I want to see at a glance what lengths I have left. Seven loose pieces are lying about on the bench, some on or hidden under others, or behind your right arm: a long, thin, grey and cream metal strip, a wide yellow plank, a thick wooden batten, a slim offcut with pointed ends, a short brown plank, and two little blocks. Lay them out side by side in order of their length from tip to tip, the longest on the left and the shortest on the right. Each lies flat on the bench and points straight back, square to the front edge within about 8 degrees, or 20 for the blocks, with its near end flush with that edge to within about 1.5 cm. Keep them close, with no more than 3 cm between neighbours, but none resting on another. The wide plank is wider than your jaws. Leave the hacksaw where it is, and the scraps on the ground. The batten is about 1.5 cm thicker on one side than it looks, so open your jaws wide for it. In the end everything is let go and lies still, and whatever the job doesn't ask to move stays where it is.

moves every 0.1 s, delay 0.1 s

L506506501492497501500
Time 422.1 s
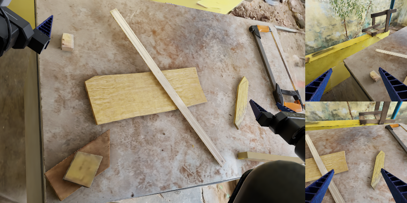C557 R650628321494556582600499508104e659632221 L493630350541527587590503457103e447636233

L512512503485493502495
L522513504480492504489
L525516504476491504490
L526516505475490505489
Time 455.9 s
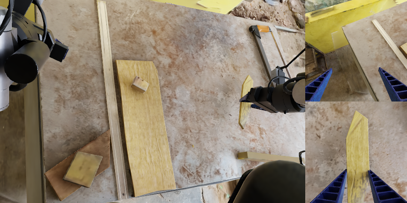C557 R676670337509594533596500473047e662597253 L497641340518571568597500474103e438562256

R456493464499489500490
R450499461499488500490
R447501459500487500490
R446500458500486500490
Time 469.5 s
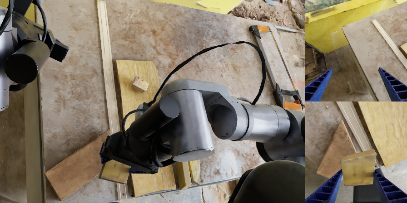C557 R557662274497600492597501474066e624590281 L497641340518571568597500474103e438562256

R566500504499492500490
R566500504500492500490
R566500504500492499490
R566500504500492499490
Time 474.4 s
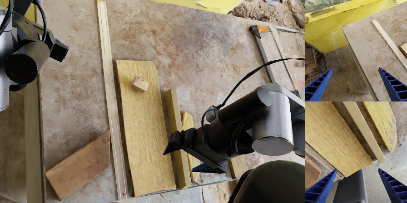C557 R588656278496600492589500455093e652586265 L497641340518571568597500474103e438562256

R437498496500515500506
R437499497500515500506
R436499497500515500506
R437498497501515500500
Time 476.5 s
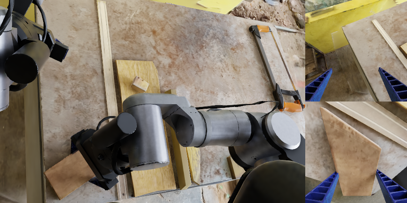C557 R538677274493600495562500422078e610600282 L497641340518571568597500474103e438562256

R500501499500500500460
R501485500
R503469500500499500490
R520461505501494501490
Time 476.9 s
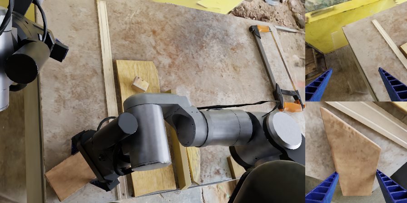C557 R538672274493600494563500422078e613597282 L497641340518571568597500474103e438562256

R538463508501489500490
R553478510500486500490
R557491510500484500490
R563500509500484499490
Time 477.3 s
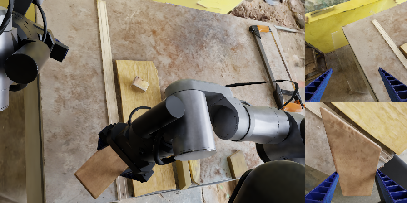C557 R558663277494600493577500437078e628592279 L497641340518571568597500474103e438562256

R561499508500483500490e551503477
R562499508500484500490e548502474
R561499508500485500490
R562499509500485500490
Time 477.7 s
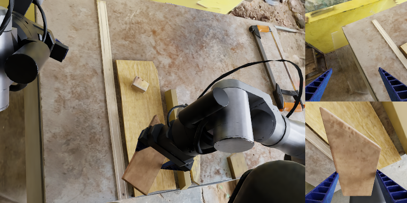C557 R583663281496600492591500458078e647591270 L497641340518571568597500474103e438562256

R562499509500484500490
R562499509500484500490
R562499509500485500490
R562499509500485499490
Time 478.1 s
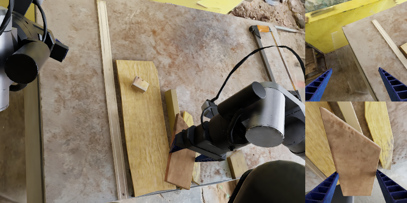C557 R608663284497600492599501484078e660588257 L497641340518571568597500474103e438562256

R562499509499485499490
R562502510499485500490
R562504510500486500490
R547514507501491499490
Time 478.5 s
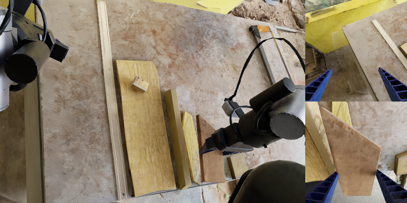C557 R633664288500600490600501509078e667586247 L497641340518571568597500474103e438562256

R530523505501494500490
R513516501499497500490
R506505500
hold
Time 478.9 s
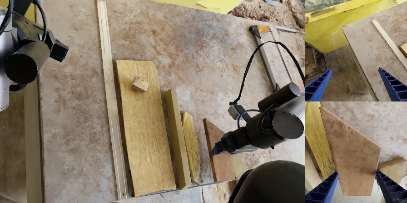C557 R641670289501600491599500513078e669587244 L497641340518571568597500474103e438562256

hold
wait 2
R500510499
R500521498
R500522496
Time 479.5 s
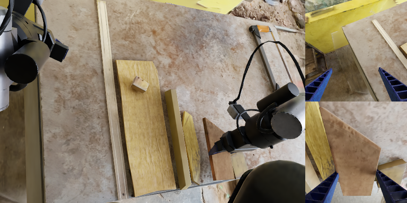C557 R641673289501600491599500514078e669588244 L497641340518571568597500474103e438562256

R500515498
R500507500500500500514
R499503500500500501509
R500501500500500501507
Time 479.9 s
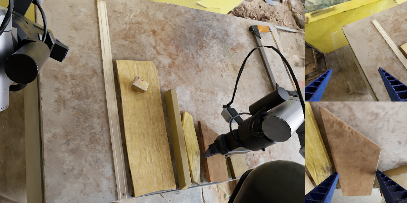C557 R641677289501600491599500513082e668590245 L497641340518571568597500474103e438562256

hold
hold
hold
R500486499
R500471500
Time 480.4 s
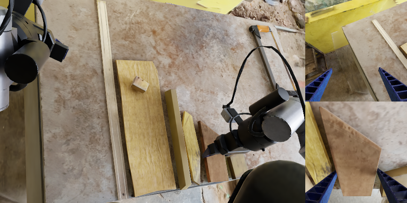C557 R641677288500600490599501513086e668589245 L497641340518571568597500474103e438562256

R493454507502501499500
R485447511503503499500
R468460522505506499500
R455477530506509499500
